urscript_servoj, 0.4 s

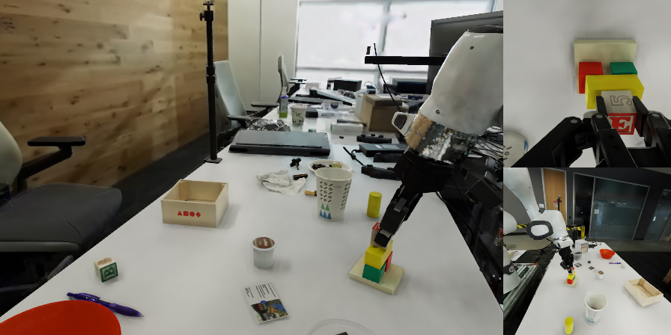R joints -27 -14 35 -174 -5 177 34, 365 17 92, 26 -10 -96, 35 94 -1, 29. Camera 448 577 400, 26 -90 -34, -96 -28 1
servoj([-0.4768, -0.2404, 0.6117, -3.0314, -0.0789, 3.0962, 0.5969])
rq_move(170)

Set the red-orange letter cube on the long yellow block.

rq_move(53)
